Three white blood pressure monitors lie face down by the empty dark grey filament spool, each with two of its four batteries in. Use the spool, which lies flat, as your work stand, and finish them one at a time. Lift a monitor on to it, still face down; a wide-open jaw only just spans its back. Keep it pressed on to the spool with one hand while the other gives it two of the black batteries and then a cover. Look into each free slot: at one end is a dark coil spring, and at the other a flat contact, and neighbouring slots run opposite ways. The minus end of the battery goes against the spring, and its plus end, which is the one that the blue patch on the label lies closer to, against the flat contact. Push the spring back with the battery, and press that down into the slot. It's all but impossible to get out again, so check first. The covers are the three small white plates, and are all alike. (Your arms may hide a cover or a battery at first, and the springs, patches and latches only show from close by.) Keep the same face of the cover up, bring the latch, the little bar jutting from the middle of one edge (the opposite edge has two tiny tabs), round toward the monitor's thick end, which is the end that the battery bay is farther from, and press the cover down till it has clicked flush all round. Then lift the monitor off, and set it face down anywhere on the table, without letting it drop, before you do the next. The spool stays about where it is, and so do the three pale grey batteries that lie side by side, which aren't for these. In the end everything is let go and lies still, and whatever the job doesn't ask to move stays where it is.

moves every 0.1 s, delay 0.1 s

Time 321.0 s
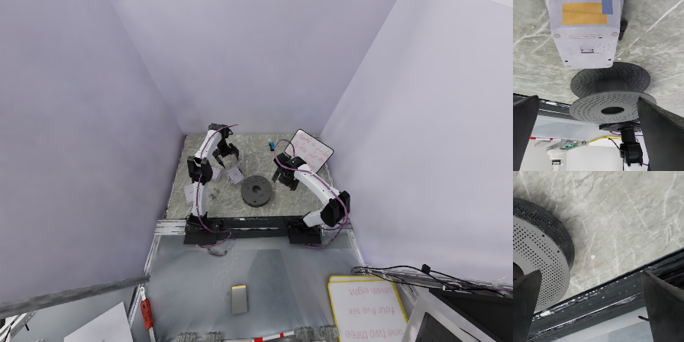C560 R548704342514596525587500451096 L465708381516598490581493559096

hold
hold
hold
hold
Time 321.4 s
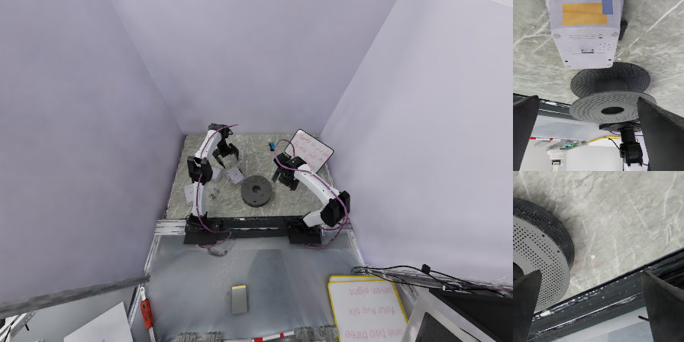C560 R548704342514596525587500451096 L465708382516598490581493559096

hold
hold
L501502500
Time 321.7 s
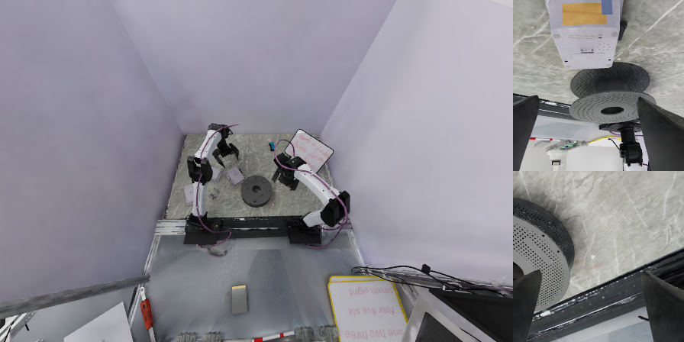C560 R548704342514596525587500451096 L465708382516598490581493559096

L501502500
done
